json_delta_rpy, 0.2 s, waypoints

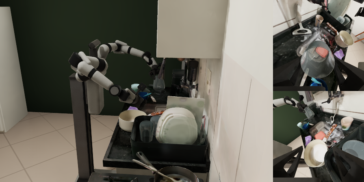R 360 -295 253, 29 87 -40, 80 -45 -39, 90. L 468 226 234, 29 -73 -62, -77 -56 30, 81. Camera 499 -1749 847, -10 93 -34, 99 11 0

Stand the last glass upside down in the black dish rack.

{"right": {"position": {"x": -8.3, "y": 52.5, "z": 6.6}, "rotation": {"roll": 14.0, "pitch": -2.7, "yaw": 2.2}}, "left": {"position": {"x": -34.8, "y": -31.2, "z": 12.3}, "rotation": {"roll": -17.0, "pitch": -1.8, "yaw": -2.2}, "grip": 0.78}}
